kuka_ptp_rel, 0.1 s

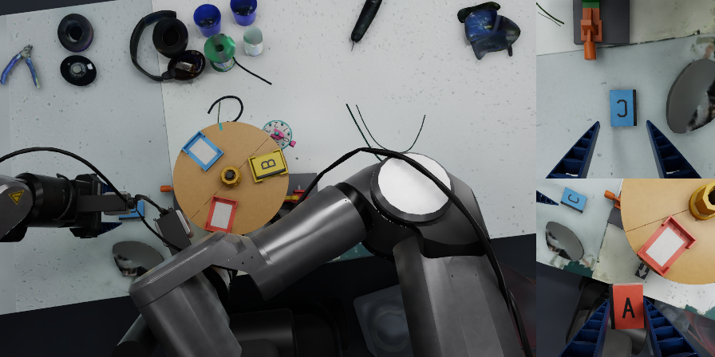R joints -79 -22 74 -121 -61 97 0, 213 49 187, 15 7 -99, 41 -91 0, 39. L joints -51 68 -72 -86 -81 -50 -16, 345 263 52, -1 -33 -94, -100 5 -1, 57. Camera 241 -57 859, 17 -2 -99, -11 -99 0

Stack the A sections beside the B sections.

R: PTP_REL {A1 -0.72, A2 -0.48, A3 -0.30, A4 3.59, A5 -0.94, A6 -0.06, A7 5.15}
R: GRIP(27.7)
L: GRIP(56.8)
